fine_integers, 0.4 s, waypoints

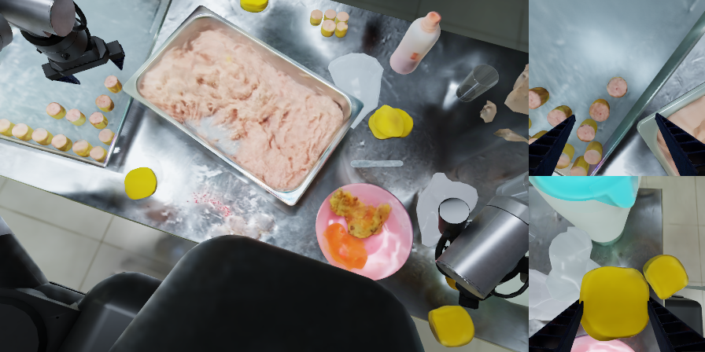R 261 -386 131, 4 -50 -87, -100 -6 -1, 75. L 451 523 109, 20 17 -97, 65 -76 0, 103. Camera 133 -2 807, 27 9 -96, 31 -95 0
26065,-38579,13107,19883,-18838,5386,7475,45137,52333,10909,-28443,-10451,-3721,10293

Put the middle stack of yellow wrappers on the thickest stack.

19630,-40992,10046,17377,-20710,4671,6460,45140,52326,10908,-28451,-10461,-3739,10312
